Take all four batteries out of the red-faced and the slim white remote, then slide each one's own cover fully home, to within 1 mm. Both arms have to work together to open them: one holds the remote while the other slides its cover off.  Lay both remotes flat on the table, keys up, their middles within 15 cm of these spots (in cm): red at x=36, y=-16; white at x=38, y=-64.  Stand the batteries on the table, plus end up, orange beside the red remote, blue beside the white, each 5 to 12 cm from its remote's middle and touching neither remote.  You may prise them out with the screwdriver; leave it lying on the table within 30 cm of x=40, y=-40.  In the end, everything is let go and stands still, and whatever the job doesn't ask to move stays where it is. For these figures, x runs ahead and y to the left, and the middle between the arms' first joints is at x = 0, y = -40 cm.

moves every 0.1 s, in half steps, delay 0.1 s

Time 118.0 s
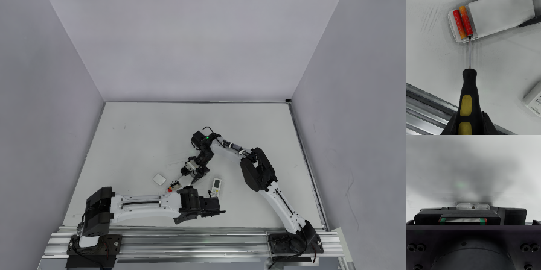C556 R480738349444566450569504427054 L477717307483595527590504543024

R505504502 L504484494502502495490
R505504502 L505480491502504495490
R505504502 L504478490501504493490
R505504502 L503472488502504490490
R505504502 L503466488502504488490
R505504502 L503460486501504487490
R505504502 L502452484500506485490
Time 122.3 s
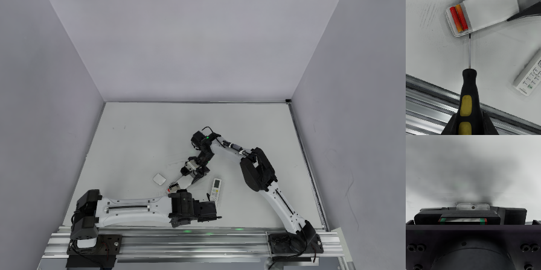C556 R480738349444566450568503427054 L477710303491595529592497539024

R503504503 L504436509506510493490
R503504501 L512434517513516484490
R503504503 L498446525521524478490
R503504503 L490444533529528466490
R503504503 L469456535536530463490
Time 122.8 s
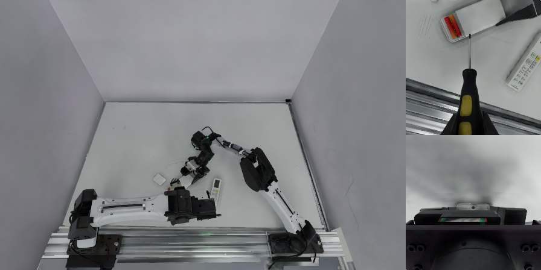C556 R480738349444566450568503427054 L476704305498594534595491530024

R503504501 L466464538543532462490
R503504503 L472482536548534464490
R503504503 L481494532551534467490
R503504503 L500500526551536472490
R503504503 L518498523552538474490
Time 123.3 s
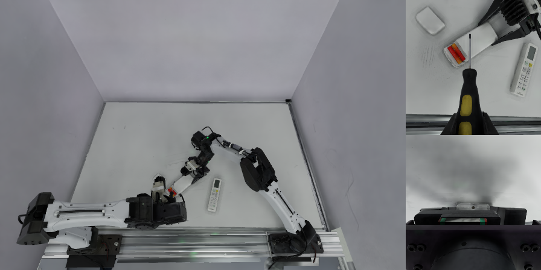C556 R480738349444566450568503427054 L462707311517583553597476507024

R503504503 L539494525550544474490
R503504501 L546492532547546478490
R503504503 L546486546546548480490
R503504501 L546480557545550483490
R503504503 L532478575545550487490
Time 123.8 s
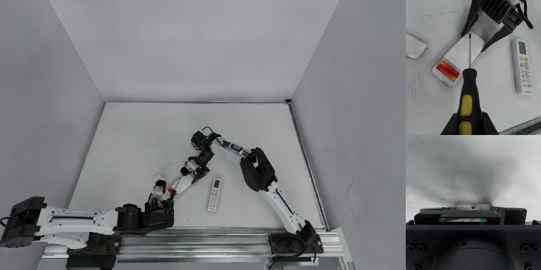C556 R480738349444566450568503427054 L462715317534570563594476475024

R503504503 L526476582544552490490
R503504503 L533466558532544488490
R503504503 L530460555530542489490
R503504503 L525456554530542489490
R503504503 L510464565531540491490
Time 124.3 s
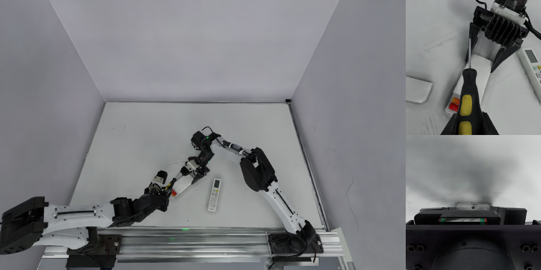C556 R480738349444566450568503427054 L459718331543561566588487455024

R503504503 L497470575530536494490
R503504503 L505464574530536494490
R503504501 L512466575531536496490
R503504503 L521468550524532494490
R503504503 L530478550518528497490
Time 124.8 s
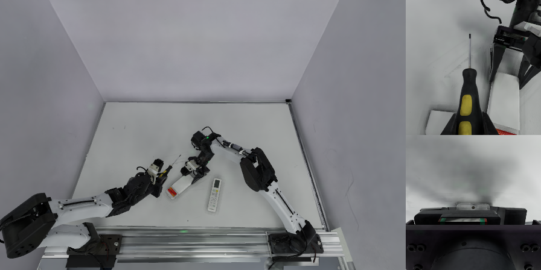C556 R480738349444566450568503427054 L451720348546557568584498446024

R503504503 L538480558515526494490
R503504503 L538484575513522495490
R503504501 L549480590511518491490
R503504503 L567472591512516488490
R503504503 L578472586512516486490
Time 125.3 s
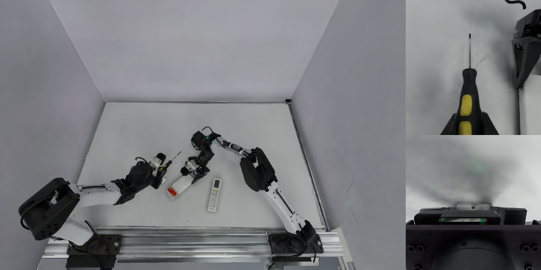C556 R480738349444566450568503427054 L451727359544562564581503441024

R503504503 L579482579509514485490
R503504503 L576488576509512485490
R503504503 L565490561510510483490
R503504503 L555486548512508482490
R503504503 L543484529512506482490
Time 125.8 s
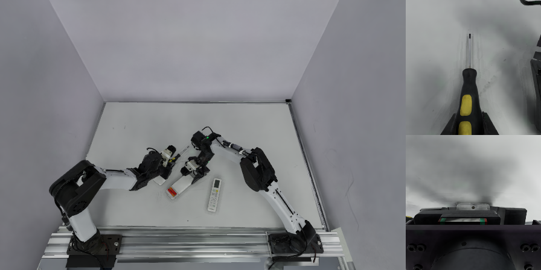C556 R480738349444566450568503427054 L458735370544565562580503440024

R503504501 L538480523512506482490
R503504503 L534484518511506485490
R503504503 L530490515509506485490
R503504503 L529492512507506486490
R503504503 L525496509503508488490
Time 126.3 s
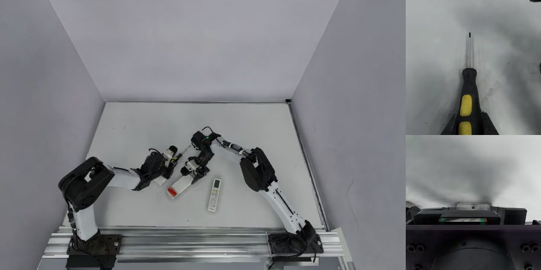C556 R480738349444566450568503427054 L460737372546562564580503440024

R503504503 L524494505504506490517
R503504503 L521494504502506490517
R503504501 L520494502502506490516
R503504501 L522492500501508491500
R503504503 L519492498501508491500
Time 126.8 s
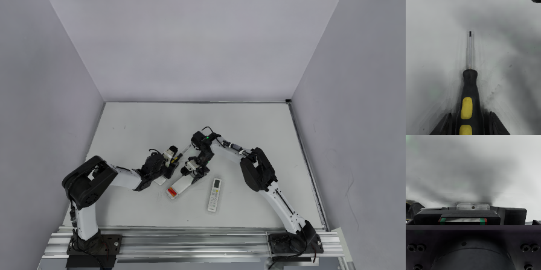C556 R480738349444566450568503427054 L460738373546561565580503440040

R503504503 L519494498499508492500
R503504503 L514492492498508494500
R503504503 L508492483495506498500
R503504503 L501470478495506498500
R503504501 L495450474495504498500
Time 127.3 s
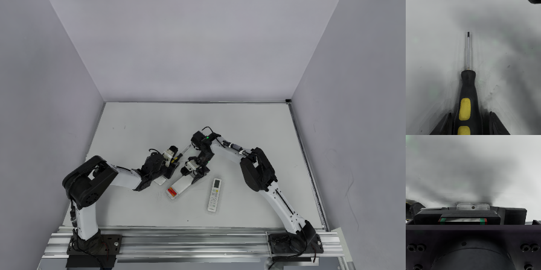C556 R480738349444566450568503427054 L461738372548561564579502439040

R503504503 L490428472498504496500
R503504503 L493406475506504493500
R503504503 L497416482507502491500
R503504503 L497436484504502494500
R503504501 L498464486
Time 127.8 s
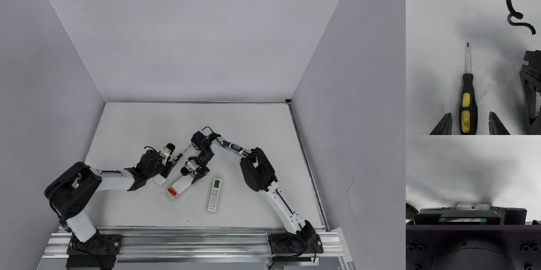C556 R480738349444566450568503427054 L459726370549559564579502438040

R503504503 L500480485
R503504503 L502480488
R503504503 L505476491504502494500
R503504503 L506474493504502494500
R503504503 L507472495506502493500
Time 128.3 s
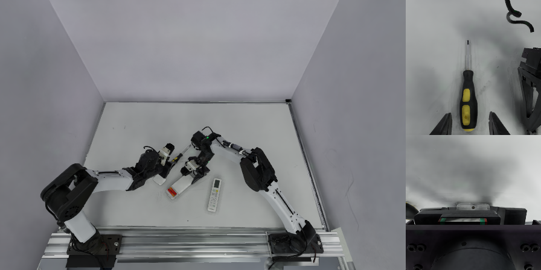C556 R480738349444566450568503427054 L458727368548562562579502438040

R503504501 L506472499506502493500
R503504503 L506480499504502494500
R503504503 L506492499
R503504503 L504498498
R503504503
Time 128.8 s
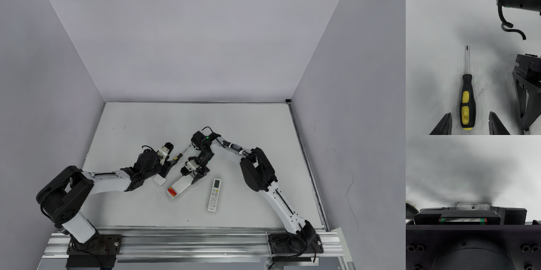C556 R480738349444566450568503427054 L458724368550560563578501438040

R503504503
R503504503 L503498503
R503504501 L503498501
R503504503 L501498502
R503504503
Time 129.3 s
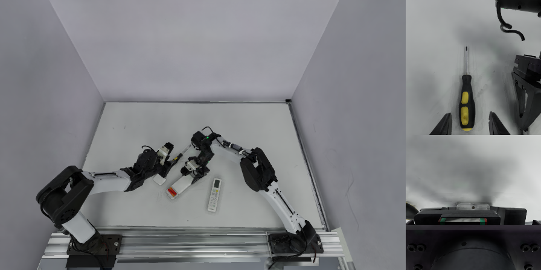C556 R480738349444566450568503427054 L458723368550559563578501438040

R503504503
R503504503
R503504503 L499500492499498498512
R503504503 L499498483498498496512
R503504501 L499502457497498497508
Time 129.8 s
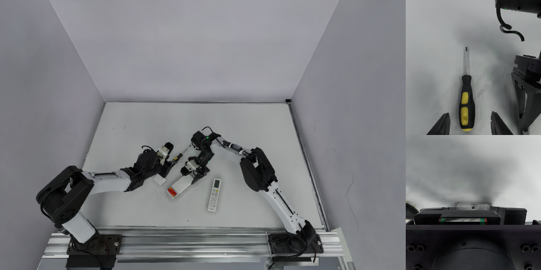C556 R480738349444566450568503427054 L458724367550559563578500438051

R503504503 L501502436496500495500
R503504503 L499506422495502498500
R503504503 L493512418493502503500
R503504503 L488518420491502508500
R503504503 L485516445492500508500
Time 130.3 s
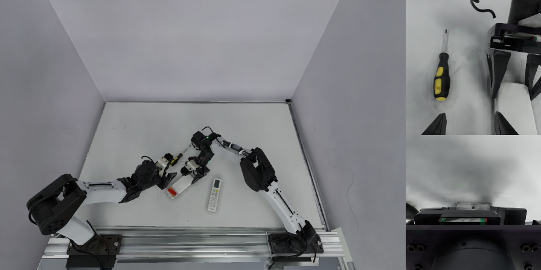C556 R480738349444566450568503427054 L460726352555561557574496433051

R503504503 L484520446490502513500
R503504503 L483524451489502515500
R503504503 L487526445490506517500
R503504503 L487524449490506517500
R503504501 L483522466491500515500
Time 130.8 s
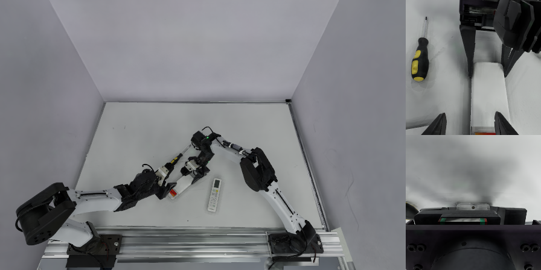C556 R480738349444566450568503427054 L461726342557565551569496428051

R503504503 L485522474492500517500
R503504503 L486520478493500514500
R503504503 L490518476494500516500
R503504501 L491514480495500513500
R503504503 L492510482495500513500
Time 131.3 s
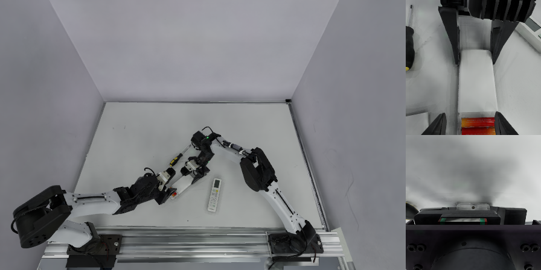C556 R480738349444566450568503427054 L461728337556569547567497425051

R503504503 L494510485495500513500
R503504503 L495512487495500513500
R503504503 L498508494497498512500
R503504503 L496502502499496509500
R503504503 L499498507501494506500
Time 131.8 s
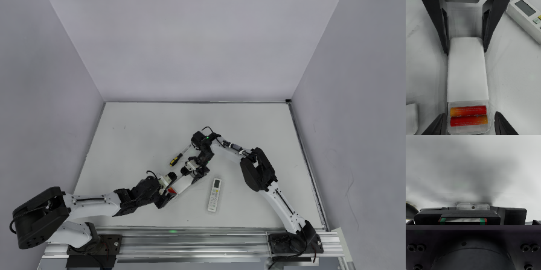C556 R480738349444566450568503427054 L461730333554573543565497424051

R503504503 L498496510502494506500
R503504503 L499496509502494504500
R503504503 L499496509502496504500
R503504503 L499496509
R503504503 L501498506
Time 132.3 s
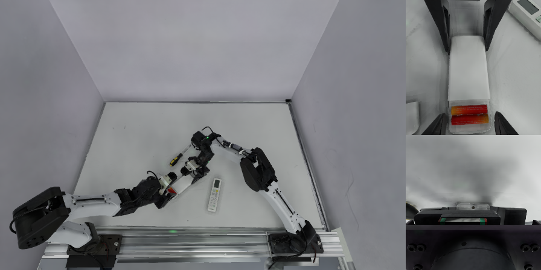C556 R480738349444566450568503427054 L461729334552573544566498425051

R503504503 L500500504
R503504501 L498504501
R503504501 L498504501
R503504503
R503504503
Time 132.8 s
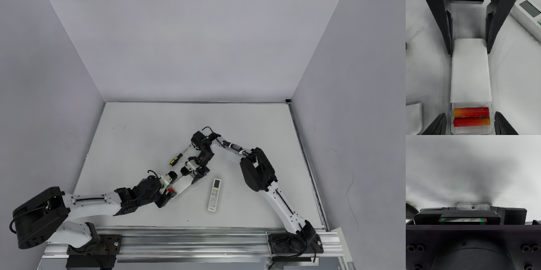C556 R480738349444566450568503427054 L460729334551573545566499425051

R503504503
R503504503 L499508498499500503500
R503504503 L498512496497498503500
R503504503 L498516494496498506500
R503504503 L498518494496498506500
R503504503 L498516494496498506500
R503504501 L497518493496498506500
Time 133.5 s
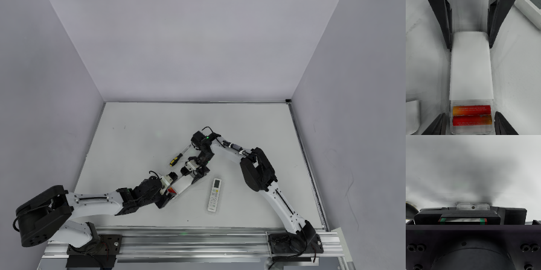C556 R480738349444566450568503427054 L460732334549576544567500426051

R503504503 L497518493498500505500
R503504503 L498514494
R503504503 L498510496499500503500
R503504501 L498508496
R503504503 L499506498
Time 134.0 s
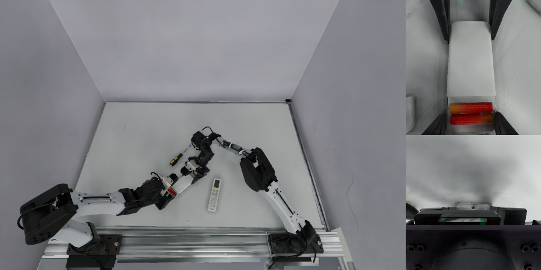C556 R480738349444566450568503427054 L459734333547577543567500426051

R503504503 L499506498
R503504503 L499506498
R503504503 L498506496
R503504503 L498506496
R503504501 L498506496
R503504503 L498506496
R503504503 L498506496
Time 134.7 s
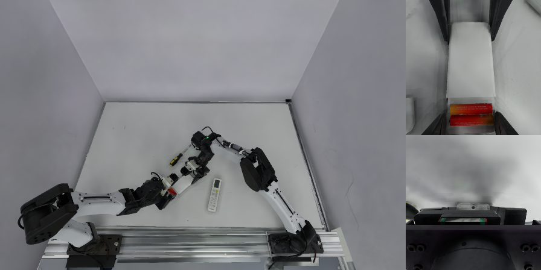C556 R480738349444566450568503427054 L460734333547577543567500426051

R503504503 L497506497
R503504501 L496506495
R503504501 L496506495
R503504503 L494504496
R503504503 L494506496
R503504503 L494506496
R503504503 L496504495
R503504501 L494504496
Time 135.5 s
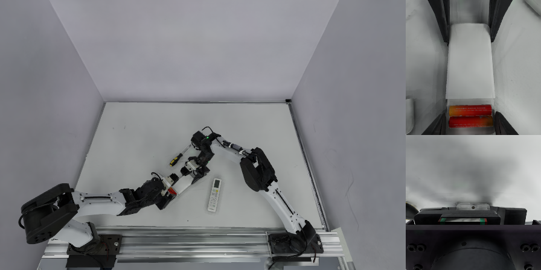C556 R480738349444566450568503427054 L460734333547577543567500426051

R503504501 L494504496
R503504503 L494504496
R503504503 L496504495
R503504503 L497504497
R503504501 L497504497
R503504501 L496504495
R503504503 L497504497
R503504503 L497504497
R503504503 L497504497
R503504503 L497504497497500503487
R503504501 L497504497497500503487
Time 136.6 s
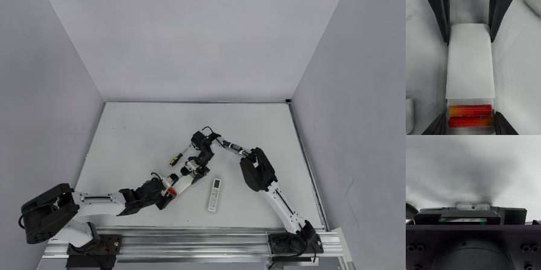C556 R480738349444566450568503427054 L460734333547577544567500426048

R503504503 L495504498497500503490
R503504503 L498504496497502503495
R503504503 L498504496497502503495
R503504503 L498502496498502501495
R503504503 L499502498498502501505
R503504503
R503504503
R503504503 L500502496
R503504503 L500502496
R503504503 L500502496
R503504503
R503504503
R503504503
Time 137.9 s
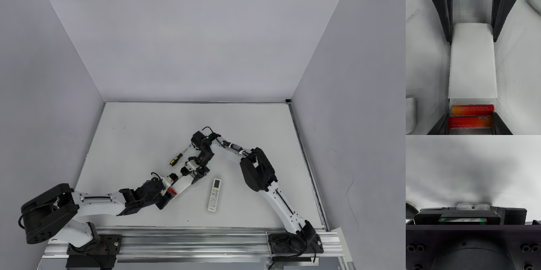C556 R480738349444566450568503427054 L460734333547577544568501427043

R503504503 L496500495497502503500
R503504503 L491500493496502506500
R503504503 L486492487493500509500
R503504503 L480484484492500512500
R503504503 L483464492495498509500
R503504503 L495444504
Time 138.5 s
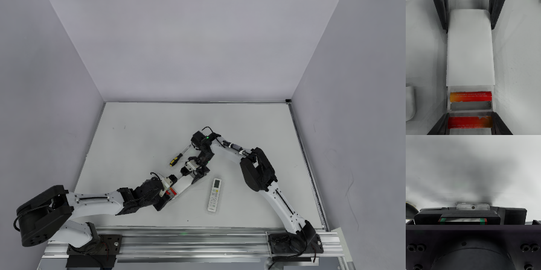C556 R480738349444566450568503427054 L454736328539585535566500425043

R503504503 L514414533514494487500
R503504503 L529394557525490476500
R503504503 L511404578528482473500
R503504503 L493420595528476473500
R503504503 L475434604527470476500
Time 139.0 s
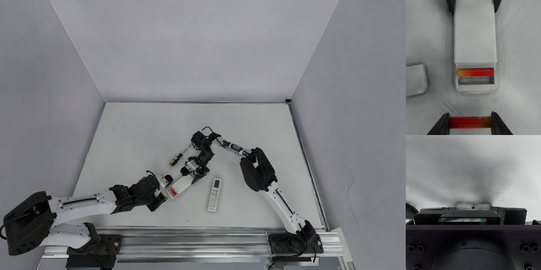C556 R480738349444566450568503427054 L450729330537586535569500428043

R503504503 L467444606527470477500
R503504503 L479450587526476480500
R503504503 L472458586525476483500
R503504503 L468460588527476482500
R503504503 L469460585527476482500
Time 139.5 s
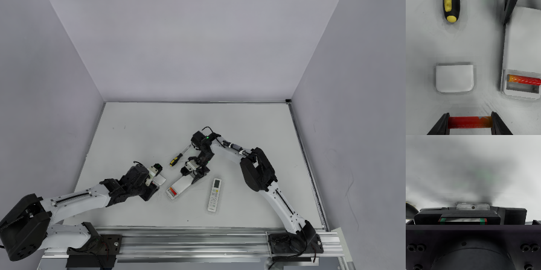C556 R480738349444566450568503427054 L439728340533585541579499439043

R503504503 L463460592530474483500
R503504503 L465456596532476484500
R503504503 L471454595532478484500
R503504503 L462456599531474487500
R503504503 L457462599532474488500
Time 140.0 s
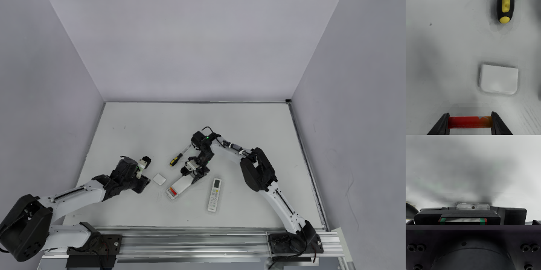C556 R480738349444566450568503427054 L428729347528584546587499450043

R503504503 L460464595530476489500
R503504503 L454462600531474491500
R503504503 L452460605533474490500
R503504503 L457458603534474492500
R503504503 L452454612536474493500
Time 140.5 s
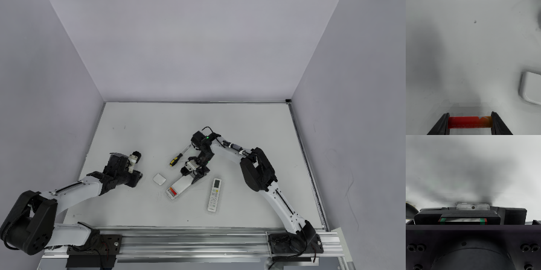C556 R480738349444566450568503427054 L416733354520585548593498465043

R503504503 L451450619539472494500
R503504503 L464442615541478493500
R503504503 L469446611541480493500
R503504503 L478450605542482495500
R503504503 L482462595540486496500
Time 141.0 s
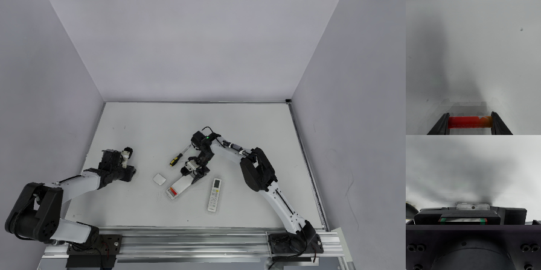C556 R480738349444566450568503427054 L408735359515585550597498474043

R503504503 L485472587536488498500
R503504503 L494472579536490498500
R503504503 L498476571534492498500
R503504503 L496480562532492499500
R503504503 L494488553528492499500
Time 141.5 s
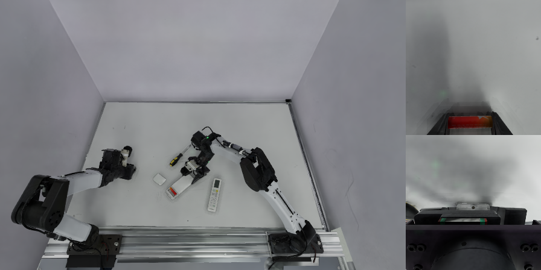C556 R480738349444566450568503427054 L407738364515583553597498476043

R503504503 L493490544524492501500
R503504503 L492494538520492500500
R503504503 L490496533518492501500
R503504503 L491496530515490500500
R503504503 L489498520512490502515
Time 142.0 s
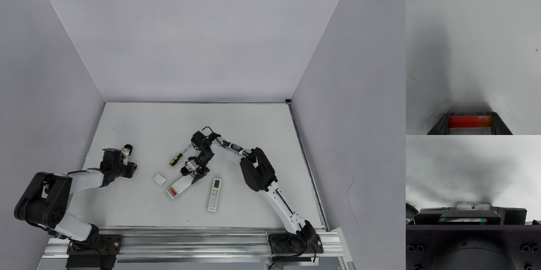C556 R480738349444566450568503427054 L408738366515581557597499476043

R503504503 L487498510505490502515
R503504503 L484488503501488502512
R503504503 L481478495496484502500
R503504503 L481454506497478499500
R503504503 L483434520502472495500
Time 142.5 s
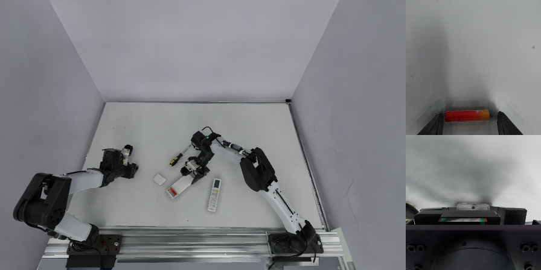C556 R480738349444566450568503427054 L407737363516584552597497476057

R503504503 L487428545506464489465
R503504503 L490422563512460486465
R503504503 L490430567508452483477
R503504503 L487444562504446483500
R503504503 L484458555498440481500
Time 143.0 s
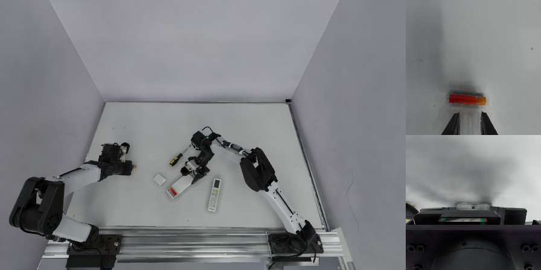C556 R480738349444566450568503427054 L407732363514588545599488492023

R503504503 L483470551495438483500
R503504503 L482476549492436482500
R503504503 L481474552495436483500
R503504503 L482472554495436483500
R503504503 L483474553495438483500
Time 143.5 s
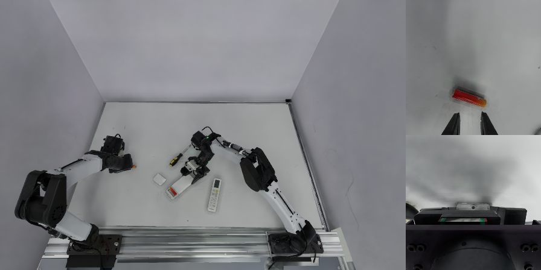C556 R480738349444566450568503427054 L407732362511594532595481524023

R503504503 L487474551494440481500
R503504503 L487474551492440482500
R503504503 L489474550491440480500
R503504503 L491474550491440480500
R503504503 L492476547490440481500
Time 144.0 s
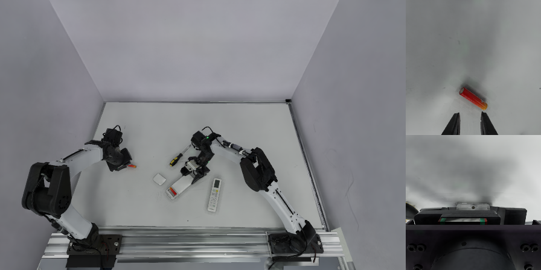C556 R480738349444566450568503427054 L406730363513597519581479554023

R503504503 L491478545490442482500
R503504503 L492480547488442483500
R503504503 L492482547488442483500
R503504501 L492486547488442483500
R503504501 L491492545488442483500
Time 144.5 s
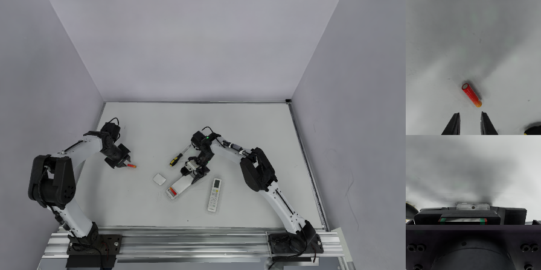C556 R480738349444566450568503427054 L406729364520598506560483578023

R503504503 L493496544488444483500
R503504503 L492500547487444484500
R503504503 L493502549489448485500
R503504503 L493504551490452487500
R503504503 L494502546496460491500
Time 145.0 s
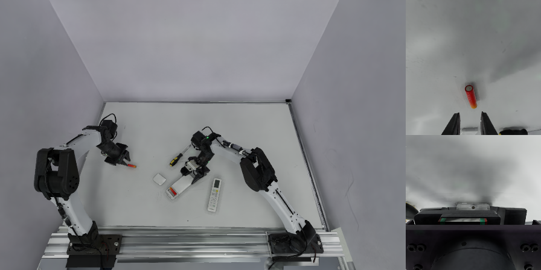C556 R480738349444566450568503427054 L406730364530595496534493594023

R503504503 L494500546502468495500
R503504503 L494496546508476499500
R503504503 L493494549512484502500
R503504503 L489496550515488504500
R503504503 L489496550516490506500
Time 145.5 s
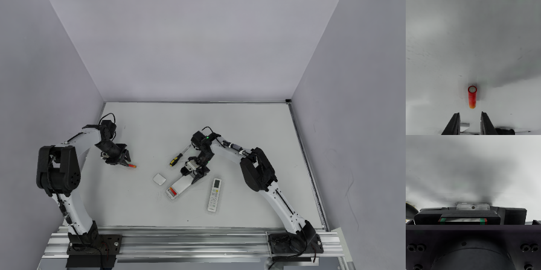C556 R480738349444566450568503427054 L407731364535594493525498597023

R503504503 L488496549516490506500
R503504503 L487498547518492506500
R503504503 L488500538515494504500
R503504503 L489502526511496506500
R503504503 L492502517508498503500
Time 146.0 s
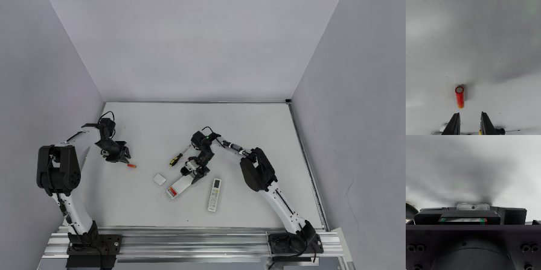C556 R480738349444566450568503427054 L406730368534594499520494598023

R503504503 L497502508
R503504503
R503504503
R503504503 L500500496
R503504503 L500500496
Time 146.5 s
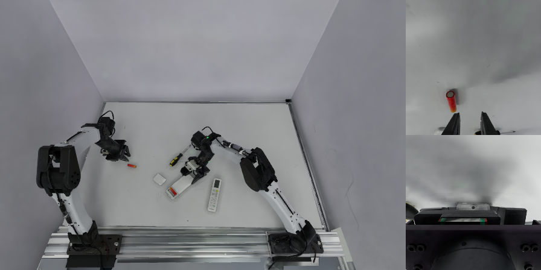C556 R480738349444566450568503427054 L406730370533594502520491598023

R503504501 L502500495
R503504503 L502500495
R503504503 L500500496
R503504503 L500500496
R503504503 L500500496
R503504503
R503504503 L502502495498502501500
R503504503 L503504492
R503504503 L507508486496506502500
R503504503 L511512480496508502500
R503504503 L511512480496508502500
R503504503 L511514476496508500500
R503504503 L514514477496508502500
R503504503 L516514476496510502500
R503504503 L517512478498510501500
R503504503 L516508480498510501500
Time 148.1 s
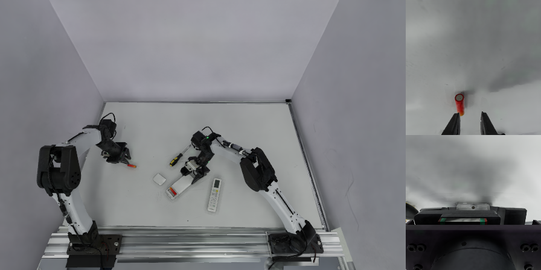C556 R480738349444566450568503427054 L407732367533594498522495597023

R503504503 L512506486500508500500
R503504503 L509502492500506500500
R503504503 L508502492500506500500
R503504503 L508502492
R503504503 L508502492
R503504503 L508502494
R503504503 L505500496
